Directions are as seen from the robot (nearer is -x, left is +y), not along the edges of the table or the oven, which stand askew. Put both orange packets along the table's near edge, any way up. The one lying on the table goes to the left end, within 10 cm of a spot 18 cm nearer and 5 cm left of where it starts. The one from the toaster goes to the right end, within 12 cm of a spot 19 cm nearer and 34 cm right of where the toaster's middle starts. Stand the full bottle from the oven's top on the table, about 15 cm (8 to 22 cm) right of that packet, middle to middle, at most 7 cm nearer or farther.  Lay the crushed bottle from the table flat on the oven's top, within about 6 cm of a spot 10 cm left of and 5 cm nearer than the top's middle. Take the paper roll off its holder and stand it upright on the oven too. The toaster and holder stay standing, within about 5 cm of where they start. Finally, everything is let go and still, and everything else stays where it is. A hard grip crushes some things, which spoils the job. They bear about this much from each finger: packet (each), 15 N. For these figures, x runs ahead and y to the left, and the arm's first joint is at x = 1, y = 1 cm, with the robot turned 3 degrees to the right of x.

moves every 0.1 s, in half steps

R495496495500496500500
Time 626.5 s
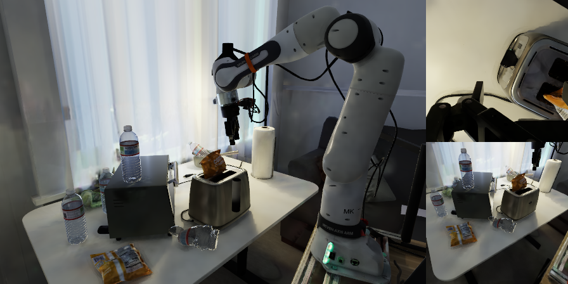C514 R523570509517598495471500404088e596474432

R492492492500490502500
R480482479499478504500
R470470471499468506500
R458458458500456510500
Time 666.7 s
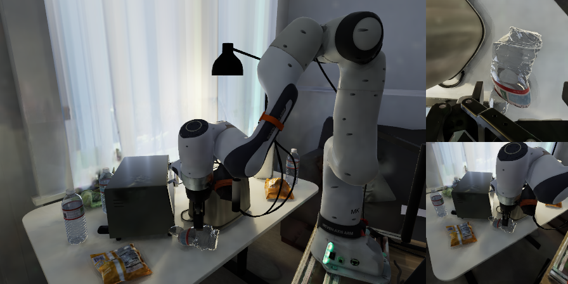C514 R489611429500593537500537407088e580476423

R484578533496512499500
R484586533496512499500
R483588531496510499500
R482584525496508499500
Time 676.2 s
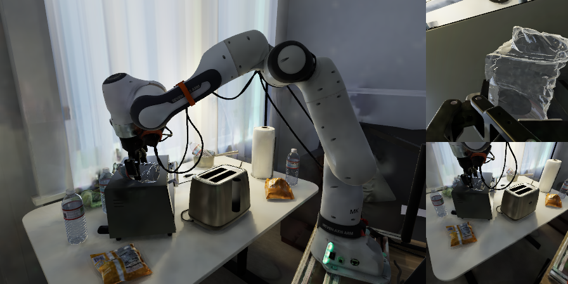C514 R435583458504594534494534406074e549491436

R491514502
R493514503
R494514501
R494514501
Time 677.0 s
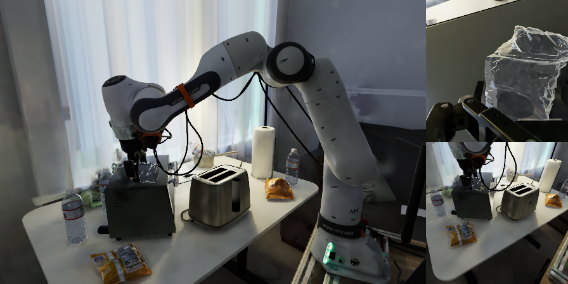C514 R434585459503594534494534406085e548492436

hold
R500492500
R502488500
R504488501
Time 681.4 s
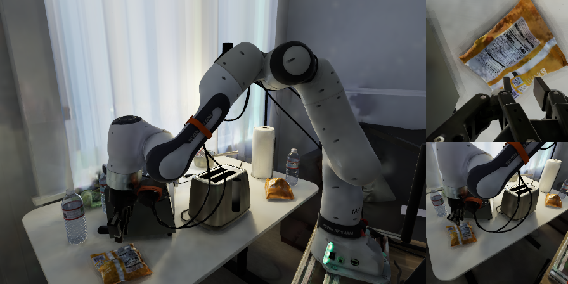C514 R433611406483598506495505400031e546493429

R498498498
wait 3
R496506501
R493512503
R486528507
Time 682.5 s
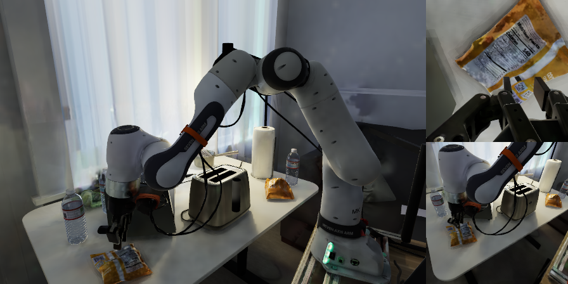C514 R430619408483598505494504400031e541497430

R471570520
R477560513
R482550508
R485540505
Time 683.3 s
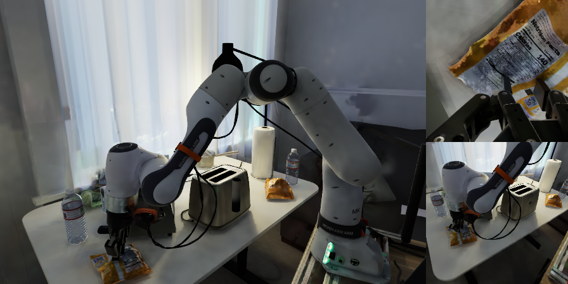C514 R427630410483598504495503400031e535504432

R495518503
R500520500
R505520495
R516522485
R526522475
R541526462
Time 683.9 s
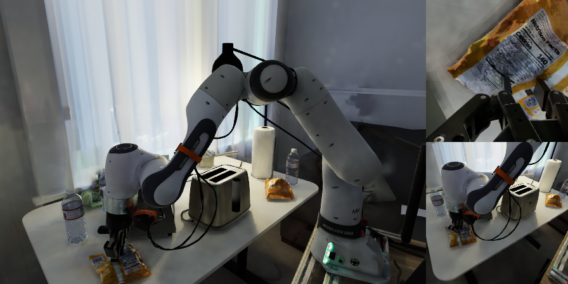C514 R427630408482598504495503400031e535504431

R557528453
R571526448
R581522448505500497500
R591520448505500497500
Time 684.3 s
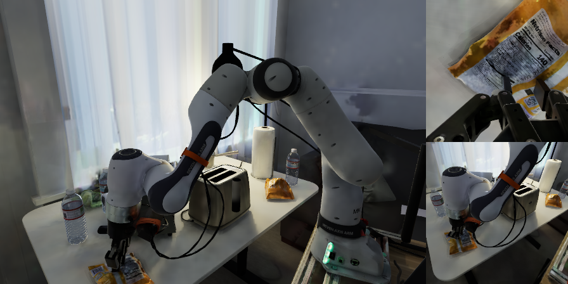C514 R432632399481598503495502400031e536502428

R597520450507500495500
R599520450507500495500
R601520449507500495500
R596522456507502495500
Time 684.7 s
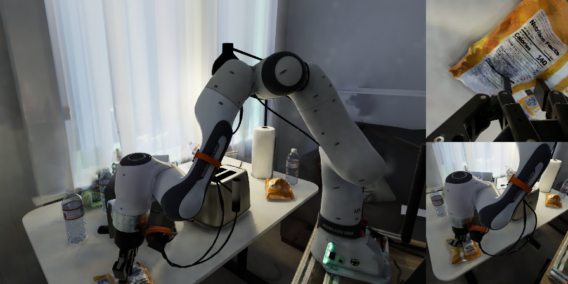C514 R440632389481598503496502400031e539499424

R590522463507502495500
R577522476507502497500
R567522486505502497500
R554522498505500497500
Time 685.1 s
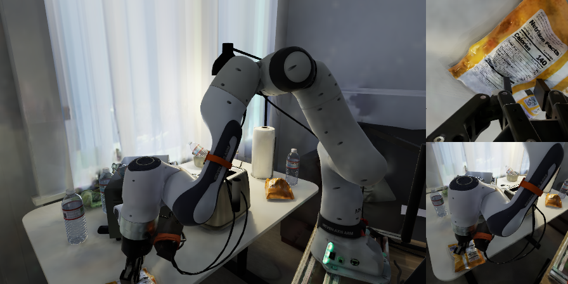C514 R447632383481598503495503400031e542497421

R546522506505500495500
R539522509505500495500
R537520510507502495500
R537520510507502495500
R537520510507502495500
R537520510507500495500
R537520510507500495500
R537512510507500495500
R537506510507500495500
R538486513507502495500
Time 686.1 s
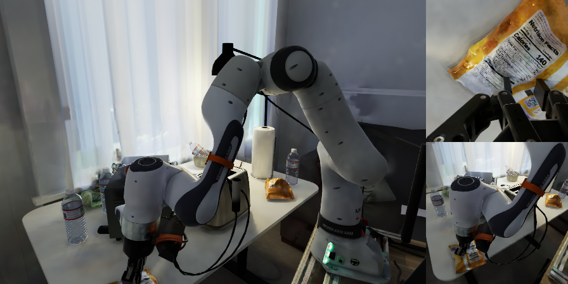C514 R448632383481598503495502400031e543496421

R538468514507502495500
R543442528507506497500
R544416540507510497500
R556394563506516499500
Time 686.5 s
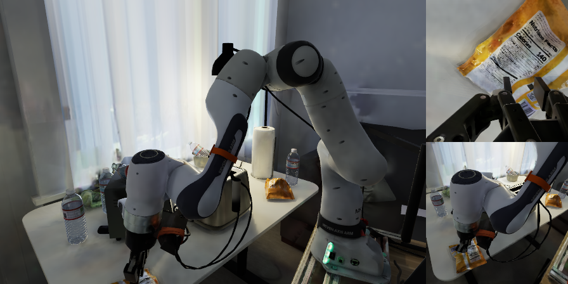C514 R449626385481598505492503400031e547492421

R563384584506522499500
R577380607506526499500
R588382622508530500500
R594384629508532500500
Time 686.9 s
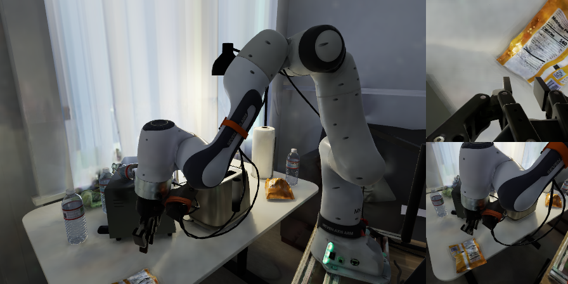C514 R454610399481598509478505403031e561483423

R598386630508534500500
R598388630506536499500
R596388630506536501500
R595390627506538501500
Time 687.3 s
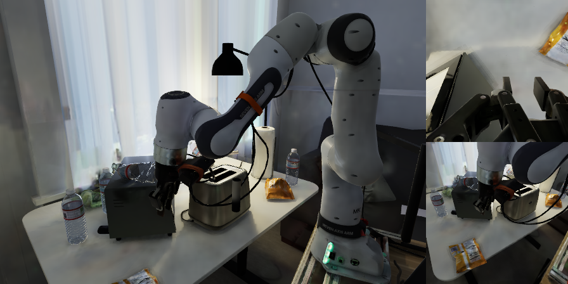C514 R464593418483597515460508409031e579476424

R593390625506536501500
R592392623505538503500
R590394620503538503500
R592406623503540503500
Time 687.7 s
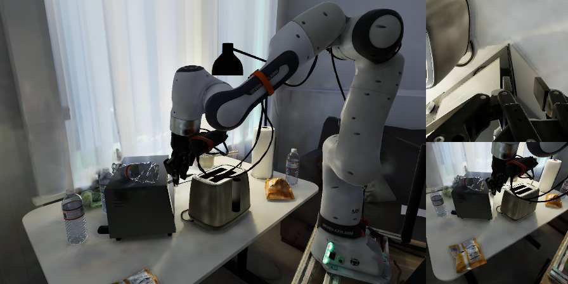C514 R473577438485596522444510418031e595474423

R592416623503540503500
R595432625503540503500
R595446627501540504500
R597462634503540505500
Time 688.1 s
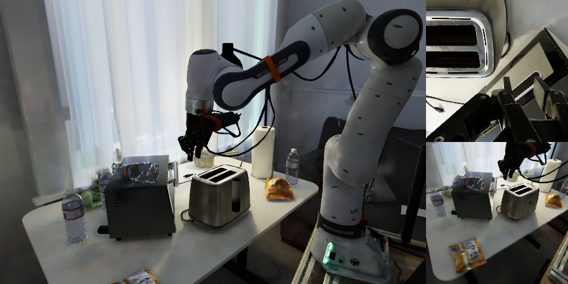C514 R484566458487596526429509430031e606474421

R599472638503540503500
R600480641505540503500
R600482641506540501500
R600482639506540501500
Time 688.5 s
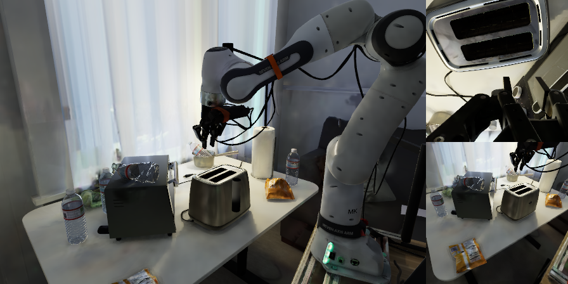C514 R496563480491595530417509445031e612475420

R599482638505540503500
R597482638505540503500
R595482638505540503500
R588480638505538503500
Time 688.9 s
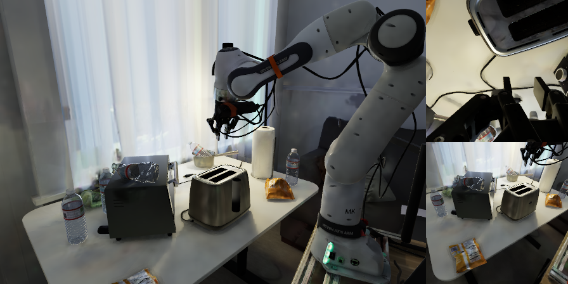C514 R510560502496594533408509463031e613475419

R584478641505538503500
R578478646505538503500
R574480649505540503500
R571482653505540503500
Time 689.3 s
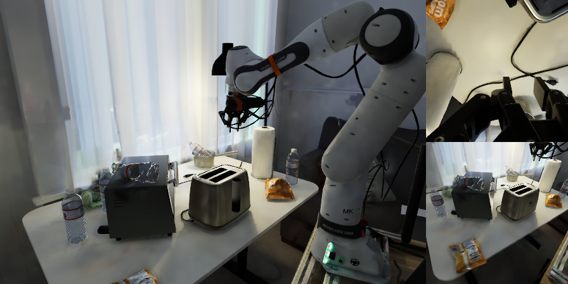C514 R523556523500594535402507481031e610475421

R568484654505540503500
R568488654504538501506
R566490654504538501506
R565496652506540501510
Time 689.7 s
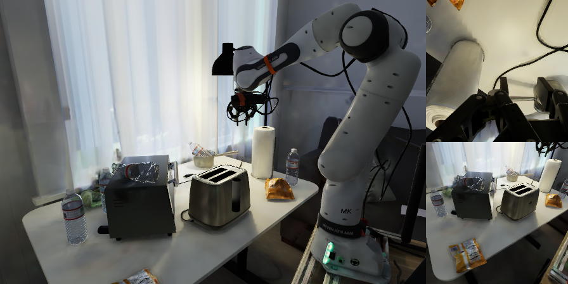C514 R534554544505593536400505500038e604474427

R563502649506540501505
R562510645506540501510
R561514642506540501506
R559516640504540501510
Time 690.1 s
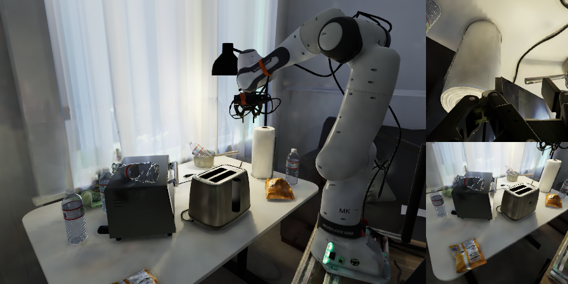C514 R545555564511592537402504519049e596475437

R558518638503540503505
R554518635503540503507
R553518632505538503500
R546516619503534503500
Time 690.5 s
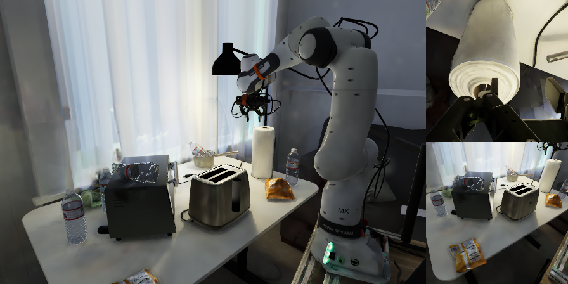C514 R555558582517592536407502537056e589478449

R538514605503530503500
R527508582503524503500
R517504561502518502500
R508500537502512500500
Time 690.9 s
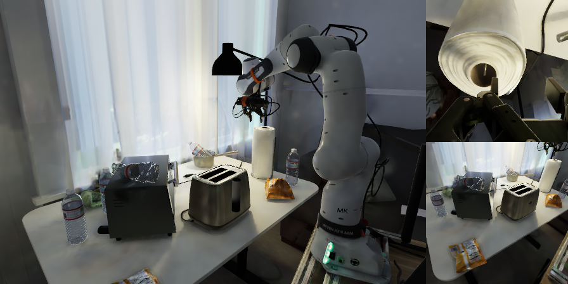C514 R559560594519591536411500546056e584482457

R504496521500508500500
R502494509500506500500
R503494503
R504496501
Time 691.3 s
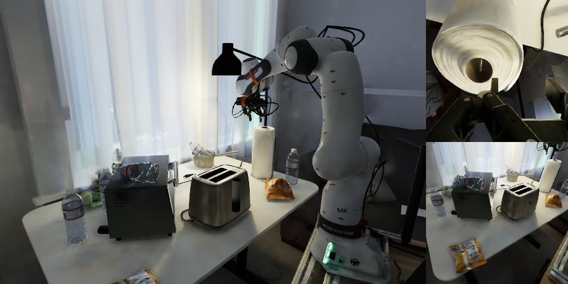C514 R559560596520591537412500547056e583483459

R504496499
R504498499
hold
hold
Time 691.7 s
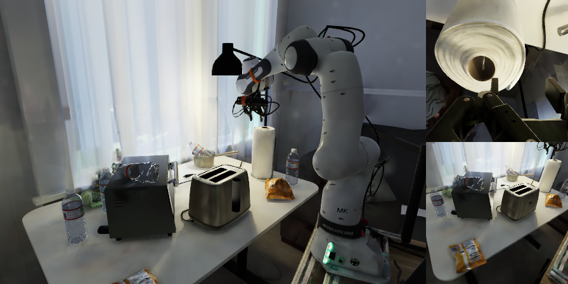C514 R560559596520591536413500549056e583483459

R496502499
R496500499
hold
hold
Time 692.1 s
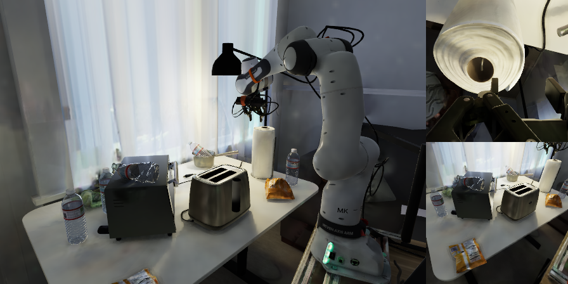C514 R560560596520591536413500549056e582483459

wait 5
R502506500
R503512503500502500500
R503514503
R505518505500504500500
R505520505
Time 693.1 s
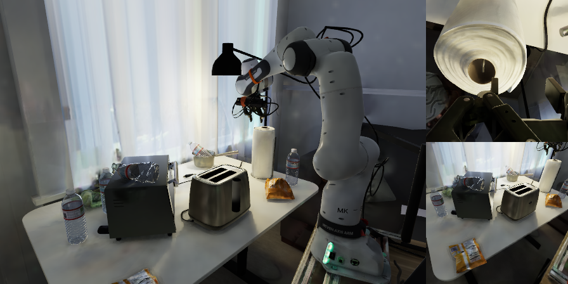C514 R560561596521591535414501550056e582483460

R505518507500504502500
R505518507502504502500
R506518510
R506516511502504500500
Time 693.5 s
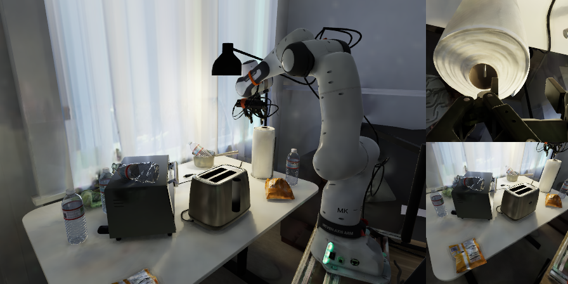C514 R561564596522592534415501552056e581484461

R504518511
R501520513
R501516513
R501516513
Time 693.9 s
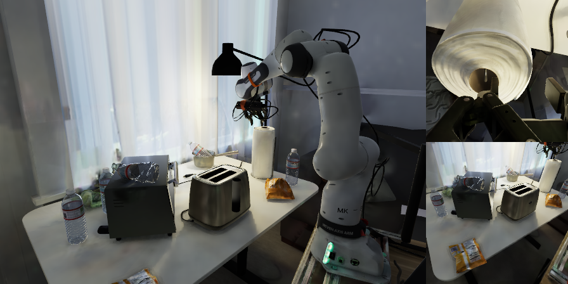C514 R562566596523592533415502553056e581485462

R500516510
R500518510
R500522508
R500524508
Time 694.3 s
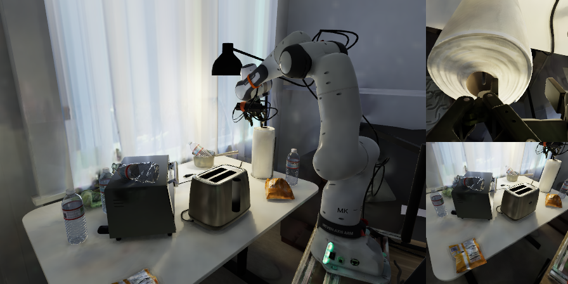C514 R561568597523592533415502553056e580485462

R501526506
R501520504
R503520503
R503522503
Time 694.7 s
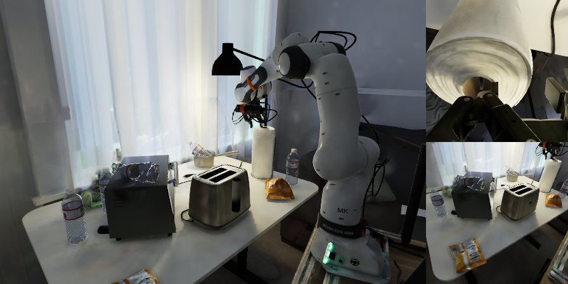C514 R561570598523592533415502553056e579486463

R504522501
R504526501
R504532501
R504536501
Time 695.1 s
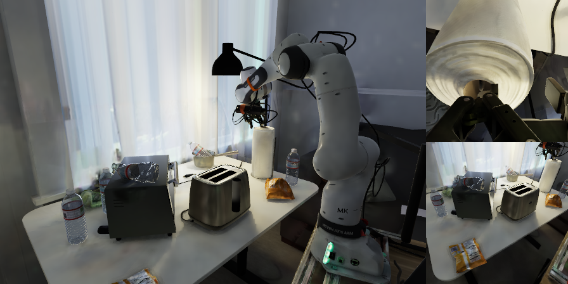C514 R562571598523591533415502553056e579486464

R506530499503500503494
R509520498503500503494
R511512496503500503489
R513508497503500503494
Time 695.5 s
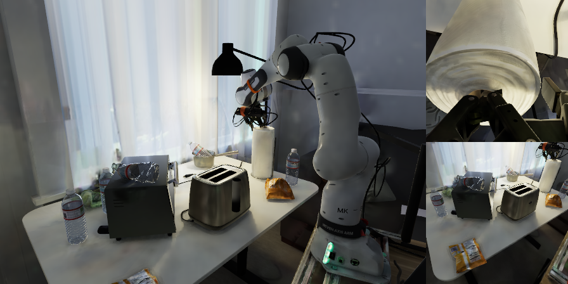C514 R562574598523592533416502554046e579486464

R509506496503498503460
R507506495503498503460
R505506495503498503460
R505506495503498503460
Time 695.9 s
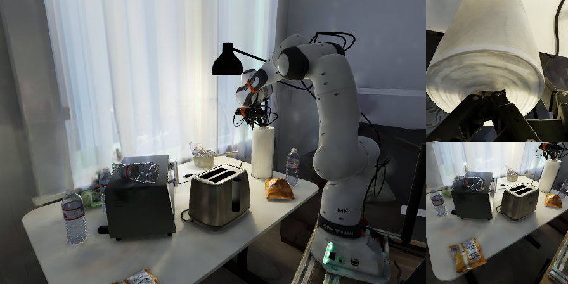C514 R563574598524592533416502554043e579486464

R505506495503498503460
R505506495
R503506495
R503506495
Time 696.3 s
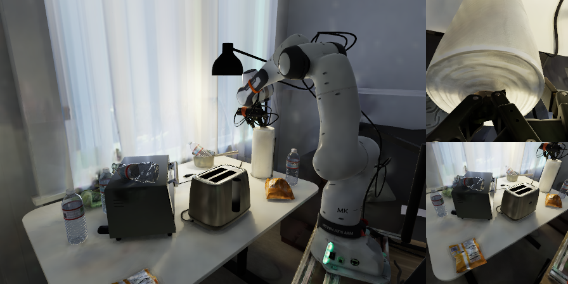C514 R563574597522591534416501554043e580486463

R501506496
R498500498
R498494498
R498490500
R498484500
R498478500
R498476500
R498476500
R498476500
R498476500
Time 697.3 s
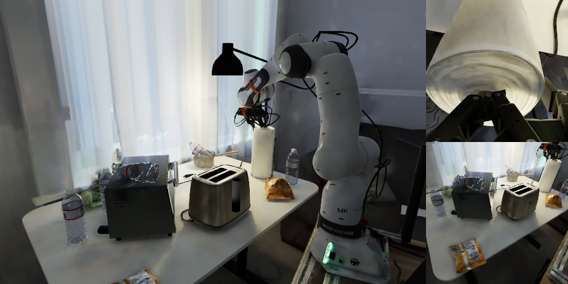C514 R563574597522591534416500554043e580485463

R500476500
R500478500
R502484498
R502490500
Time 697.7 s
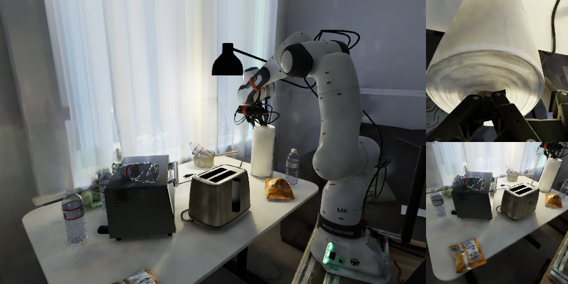C514 R563571597521591535416499554043e581485462

R502496502
hold
R501504504
R501504504
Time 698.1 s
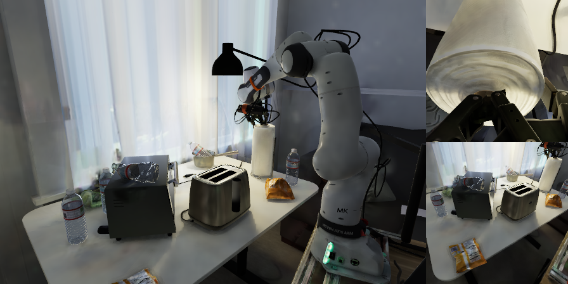C514 R563570597522591534416500554043e581485462

R501504504
R499504504
R499504504
R499504504
R499502504
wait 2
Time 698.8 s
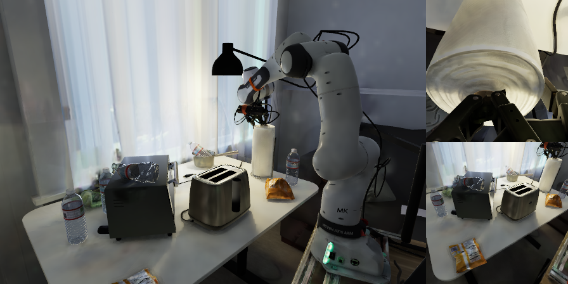C514 R563571597522591534415501553043e581485462

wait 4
R500488500
R500478500
R500450500
R500428498
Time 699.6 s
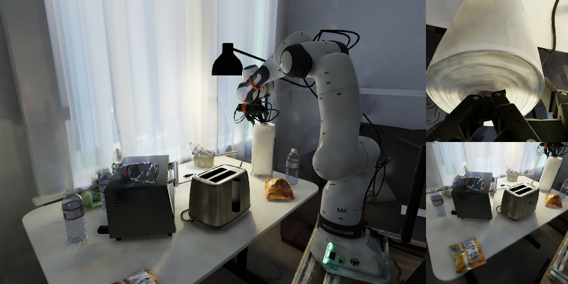C514 R563568598523591534415501553043e581485462

R501398496
R501378494
R500366490
R498362489
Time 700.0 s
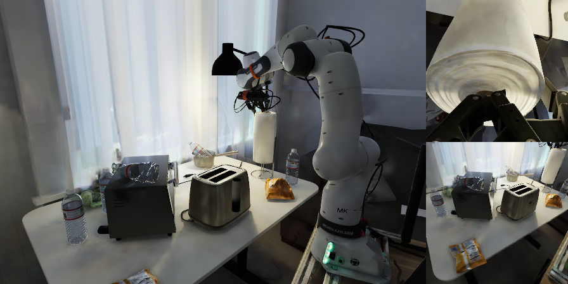C514 R565550598524591535416502554043e582484460

R498366489501500506490
R496370489500500508490
R498374489500498508490
R502374490500498508490
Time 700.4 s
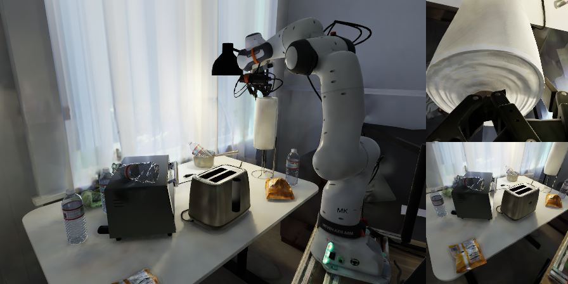C514 R565529597522591536416500554043e584482459

R506376491502500509490
R508378492502500509490
R508386492502500509490
R508392493502498509490
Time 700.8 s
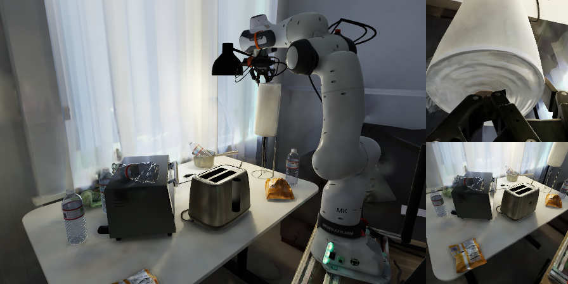C514 R568511595519591537416496554043e585482459

R501410494503498507490
R495426495501496506490
R477450491499492504490
R464466486500488502490
